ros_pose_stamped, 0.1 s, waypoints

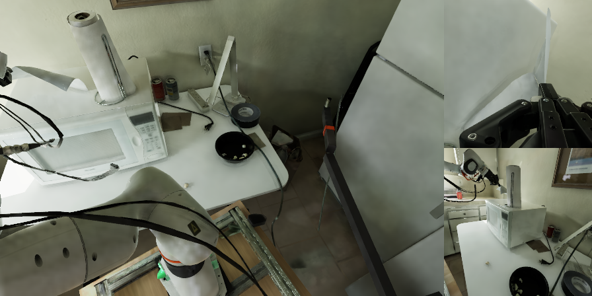R 671 266 462, 76 -14 -64, 65 20 73, 2. Camera -275 27 862, 58 -34 -74, -51 -86 0
pose: {position: {x: 0.6710, y: 0.2660, z: 0.4624}, orientation: {x: 0.594, y: 0.682, z: 0.216, w: 0.368}}
gripper: {position: 0.0024}

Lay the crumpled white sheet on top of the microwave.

pose: {position: {x: 0.6905, y: 0.2677, z: 0.4050}, orientation: {x: 0.599, y: 0.663, z: 0.232, w: 0.384}}
gripper: {position: 0.0000}
